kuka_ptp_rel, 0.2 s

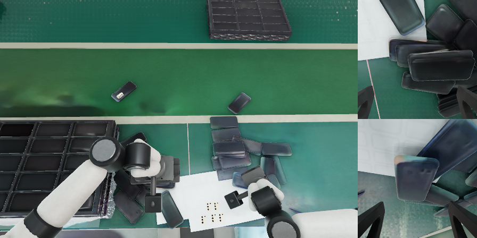R joints -48 50 -103 -131 -84 71 -99, 265 -161 77, 14 -41 -90, 93 36 -1, 69. L joints -4 73 -7 -141 -23 -52 -92, 302 180 139, -3 0 -100, 1 100 0, 90. Camera 187 128 754, 45 -3 -89, -4 -100 2

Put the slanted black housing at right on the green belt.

R: PTP_REL {A1 -3.89, A2 -4.87, A3 -3.96, A4 3.21, A5 2.95, A6 6.69, A7 0.00}
R: GRIP(69.1)
L: GRIP(89.4)
